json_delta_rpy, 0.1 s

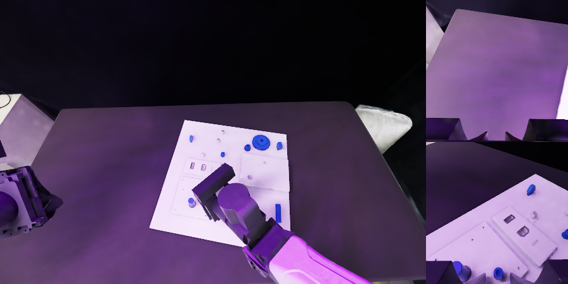R 352 -1 31, 69 50 -52, 58 -81 0, 32. L 319 313 182, 65 9 -75, 14 -99 0, 24. Camera 210 -1 554, 52 -5 -85, -9 -100 0

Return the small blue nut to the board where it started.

{"right": {"position": {"x": -0.1, "y": -0.4, "z": -1.2}}, "left": {"grip": 0.33}}
